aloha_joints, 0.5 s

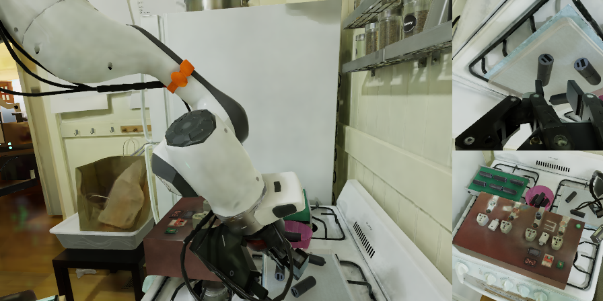R joints -2 2 -14 -139 64 162 -87, 554 -157 101, 55 14 -82, -21 98 2, 31. Camera 278 -530 420, 38 90 -20, 92 -39 -4
[-0.029, 0.036, -0.252, -2.427, 1.123, 2.819, -1.518, 0.35]

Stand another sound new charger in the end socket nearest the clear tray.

[-0.017, 0.053, -0.262, -2.414, 1.108, 2.831, -1.517, 0.35]
